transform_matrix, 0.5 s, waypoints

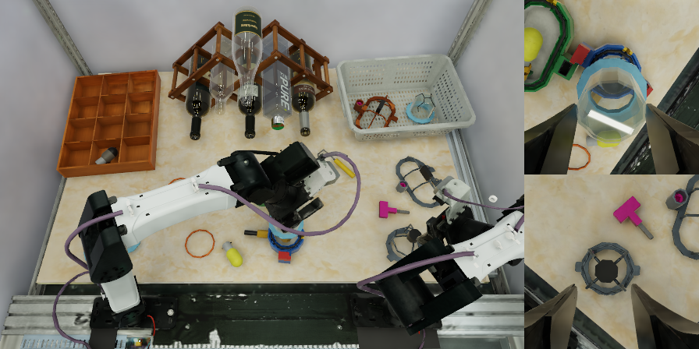R 149 -370 146, 58 49 -65, 64 -77 0, 50. L 193 -64 162, 22 -42 -88, -88 -47 0, 64. Camera -153 -37 957, 48 4 -87, 0 -100 -4
right matrix: 0.496 0.643 0.583 0.149 0.416 -0.766 0.491 -0.370 0.762 -0.001 -0.648 0.146; gripper: 0.050
left matrix: 0.415 -0.882 0.224 0.193 -0.776 -0.472 -0.419 -0.064 0.475 0.000 -0.880 0.162; gripper: 0.064

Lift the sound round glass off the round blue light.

right matrix: 0.496 0.643 0.583 0.150 0.416 -0.766 0.491 -0.370 0.762 -0.001 -0.647 0.146
left matrix: 0.411 -0.882 0.231 0.196 -0.766 -0.472 -0.437 -0.052 0.495 0.003 -0.869 0.169; gripper: 0.023
